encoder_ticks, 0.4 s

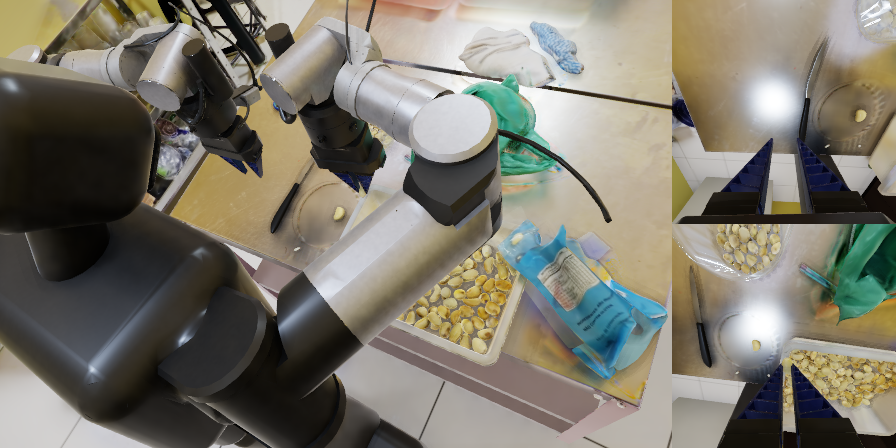R joints -92 -44 71 -100 -93 89 -26, 336 -63 103, 0 0 -100, 23 -97 0, 13. L joints -68 66 -53 -123 86 94 11, 294 171 97, 1 0 -100, 10 -99 0, 37. Camera 29 -436 814, 27 46 -85, 48 -83 -29
999,1545,2855,913,994,3058,1751,13,1274,2796,1441,651,3032,3116,2171,37

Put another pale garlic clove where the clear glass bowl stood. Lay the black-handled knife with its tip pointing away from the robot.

1007,1729,2909,1109,1055,3005,1730,0,1368,3033,1520,678,3125,3060,2374,38
